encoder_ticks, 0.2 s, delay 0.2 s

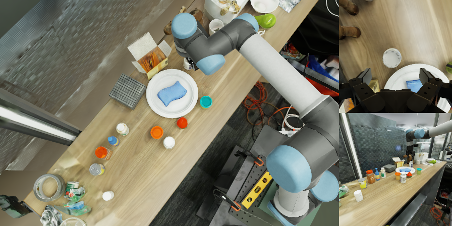R joints -195 -62 70 -98 -97 95, 691 -78 124, -3 -12 -99, -94 34 -1, 85. Camera 474 315 1146, 13 -17 -98, -79 -62 0
-170,1344,2845,931,942,3129,85

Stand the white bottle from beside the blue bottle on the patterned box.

-185,1353,2818,955,926,3115,85
